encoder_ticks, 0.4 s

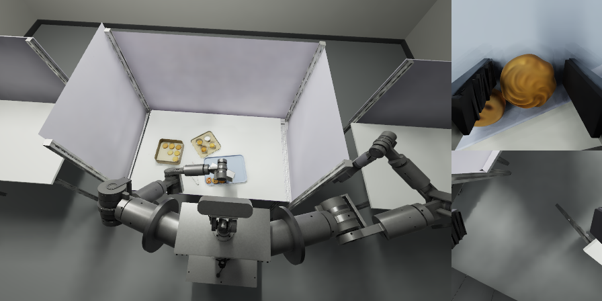R joints 80 25 -57 -111 115 105 9, 291 -608 371, 1 0 -100, 64 -77 1, 96. L joints 41 96 -17 -72 -44 101 -66, 347 40 20, 0 -1 -100, -36 -93 1, 51. Camera -146 -4 1428, 46 2 -89, 7 -100 1
2959,2329,1397,787,3359,3245,2150,96,2517,3144,1854,1233,1546,3196,1300,51

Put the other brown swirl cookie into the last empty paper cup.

2959,2329,1397,787,3359,3245,2150,96,2520,3146,1856,1232,1548,3203,1292,38
